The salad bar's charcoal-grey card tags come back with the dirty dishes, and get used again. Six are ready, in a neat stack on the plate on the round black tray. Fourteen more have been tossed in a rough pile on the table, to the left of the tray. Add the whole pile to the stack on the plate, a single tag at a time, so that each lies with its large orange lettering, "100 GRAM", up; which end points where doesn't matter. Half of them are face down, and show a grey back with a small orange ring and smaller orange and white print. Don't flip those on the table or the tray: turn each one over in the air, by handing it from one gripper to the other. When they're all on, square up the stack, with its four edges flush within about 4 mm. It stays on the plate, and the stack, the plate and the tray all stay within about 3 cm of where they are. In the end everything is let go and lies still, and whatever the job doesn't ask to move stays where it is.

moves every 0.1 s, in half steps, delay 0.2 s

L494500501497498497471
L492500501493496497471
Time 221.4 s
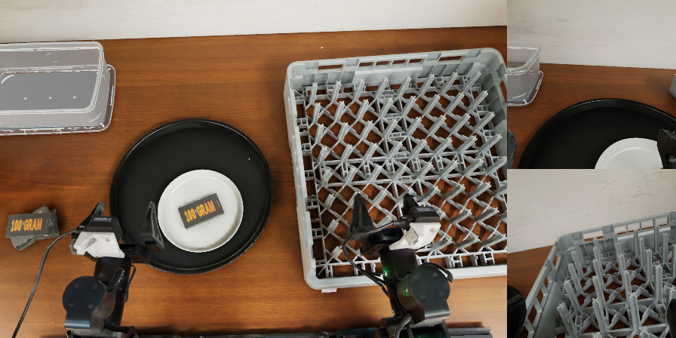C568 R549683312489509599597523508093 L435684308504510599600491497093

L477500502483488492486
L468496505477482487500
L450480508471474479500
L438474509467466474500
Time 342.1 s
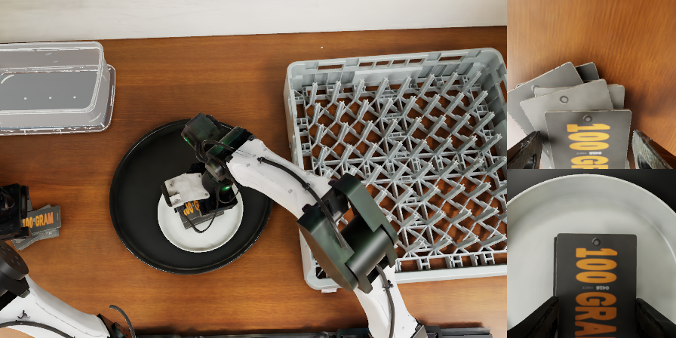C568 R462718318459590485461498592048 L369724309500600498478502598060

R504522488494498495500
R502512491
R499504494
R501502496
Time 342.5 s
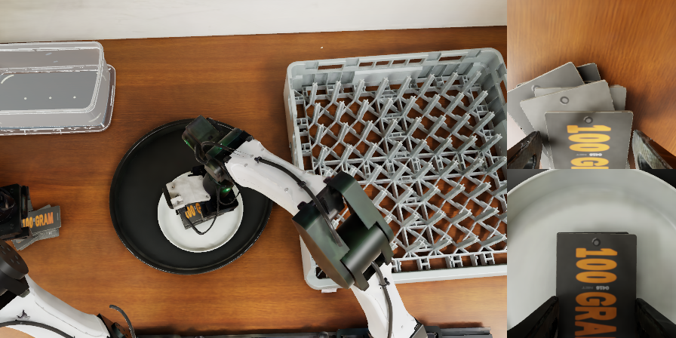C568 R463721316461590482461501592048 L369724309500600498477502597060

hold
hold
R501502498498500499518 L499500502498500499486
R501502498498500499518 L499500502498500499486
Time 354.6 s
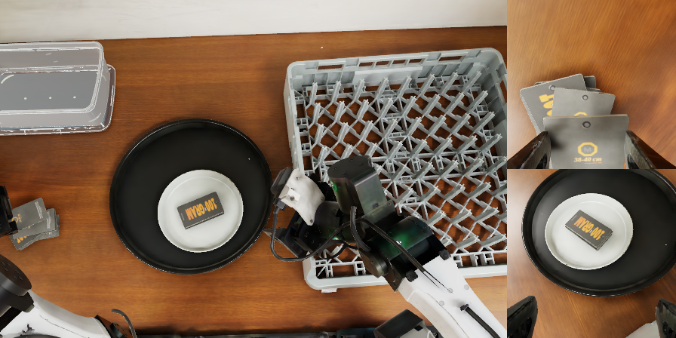C568 R499679305428563530547513587078 L365710308489599513458484589049

R432466533441516558500 L607420540557520500500
R433464528435512558500 L614426538558524495500
R437468521430504554500 L619432531556526491500
R442470515427500552500 L622434527554530490500
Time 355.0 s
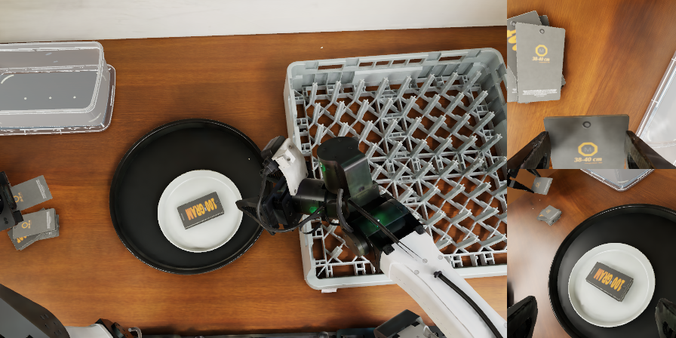C568 R487672313413543526545544578078 L377694315485589544467454583049

R447472508424492546500 L627440518554534487500
R452474502424488544500 L629444512553536486500
R455480495423480538500 L632448502551540485500
R459482490422476532500 L635452496550542486500
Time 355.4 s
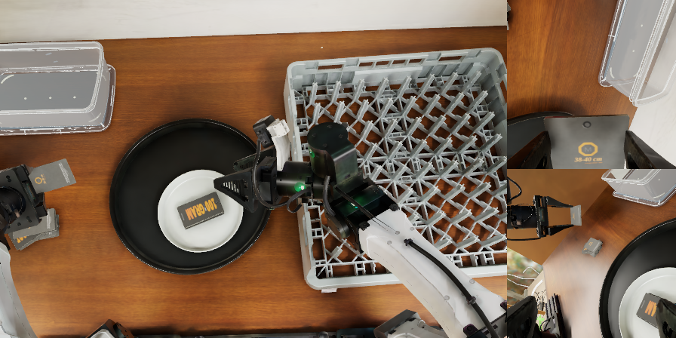C568 R478667316404523514526575561078 L394683320495572570477431569049

R464494481423470522500 L635458486547544486500
R468498476424466518500 L636462478545548485500
R471500472429464512500 L633470466543550486500
R473506463428460506500 L634476459540552486500
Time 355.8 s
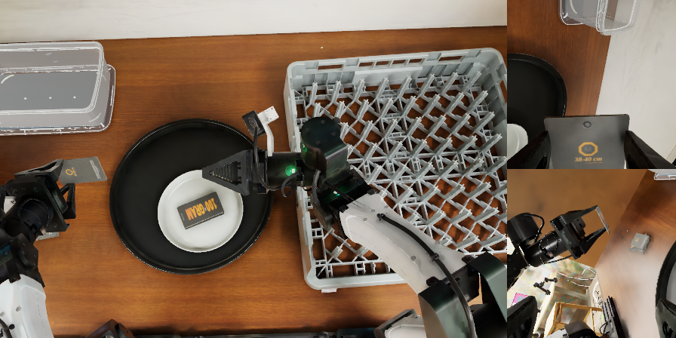C568 R472665316400506497505593537078 L413673319513550586488415551049

R469514452430458497500 L631482449538554487500
R470520445429456492500 L628488444537556489500
R459518439442462489500 L620496435533556491500
R452516435450468485500 L612504431529558493500
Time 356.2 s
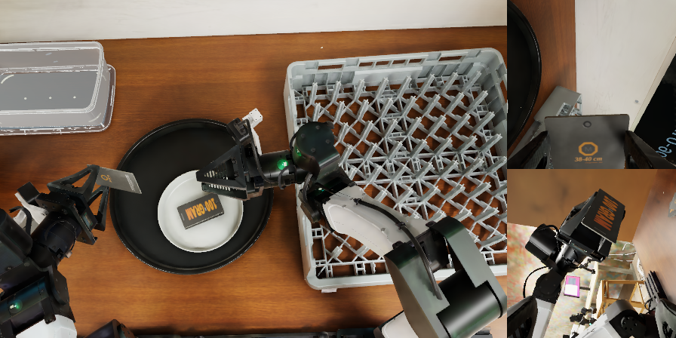C568 R469666309403497476495600508078 L432667313537527589496405531049

R447506442468480489500 L593510436523550493500
R450498454483492496500 L578512442519544495500
R457494473491500498500 L556514456514534496500
R463496485496506499500 L542514464508526496500
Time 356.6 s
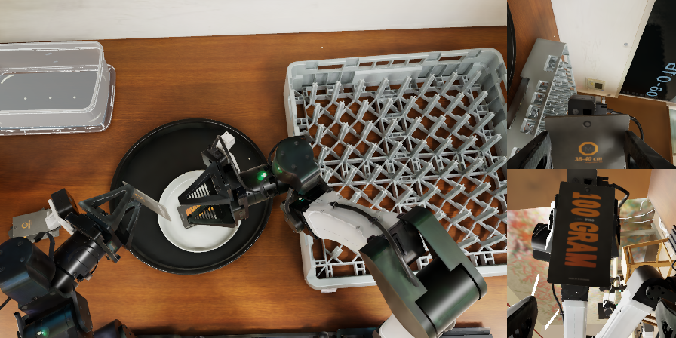C568 R462668297408497461501599488078 L446666305558513580500401516049

R473496496497508500500 L527514476504518498500
R477492500502508501500 L519514482503512500500
R482492503502508501500 L514514489503508500500
R486492504502506501500 L512514489503506500500
